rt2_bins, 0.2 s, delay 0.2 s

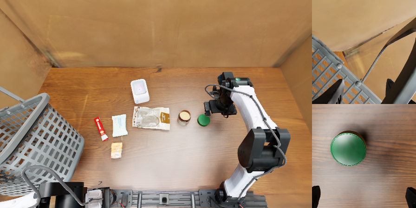R 368 -253 120, -1 0 -100, 2 -100 0, 92. L 107 622 423, 90 42 -14, 32 -40 86, 42. Camera 31 38 858, 47 1 -88, 0 -100 -1

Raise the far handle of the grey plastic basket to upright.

0 128 128 128 128 128 128 25 128 122 143 134 124 127 154
